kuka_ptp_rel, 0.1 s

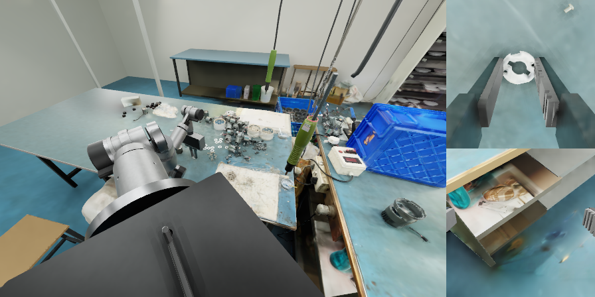R joints 65 -69 -69 -138 27 65 2, 398 -405 113, 78 -2 -63, -1 -100 1, 92. L joints -94 -62 55 -100 -23 118 3, 333 698 13, 1 0 -100, 42 -91 0, 23. Torso joints 649. Base. Head 57 43. Camera 112 48 677, 41 61 -67, 83 -56 0

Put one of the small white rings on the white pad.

L: PTP_REL {A1 -0.80, A2 0.05, A3 0.17, A4 -1.70, A5 -0.03, A6 2.17, A7 -0.94}
L: GRIP(17.0)
